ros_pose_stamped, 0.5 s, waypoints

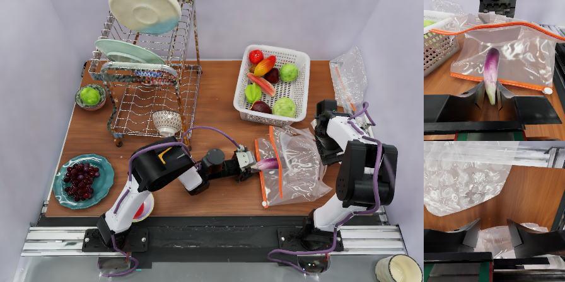R 279 -404 53, 3 -55 -84, -100 -6 0, 65. L 245 -154 31, 24 -96 -14, -97 -24 -6, 26. Camera -171 13 954, 49 -1 -87, 0 -100 1
right_pose: {position: {x: 0.2793, y: -0.4039, z: 0.0532}, orientation: {x: 0.699, y: -0.655, z: 0.208, w: 0.196}}
right_gripper: {position: 0.0654}
left_pose: {position: {x: 0.2451, y: -0.1544, z: 0.0305}, orientation: {x: 0.580, y: -0.481, z: 0.531, w: 0.388}}
left_gripper: {position: 0.0259}

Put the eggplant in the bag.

right_pose: {position: {x: 0.2793, y: -0.3829, z: 0.0582}, orientation: {x: 0.701, y: -0.657, z: 0.203, w: 0.188}}
right_gripper: {position: 0.0651}
left_pose: {position: {x: 0.2452, y: -0.1544, z: 0.0306}, orientation: {x: 0.580, y: -0.481, z: 0.531, w: 0.388}}
left_gripper: {position: 0.0000}
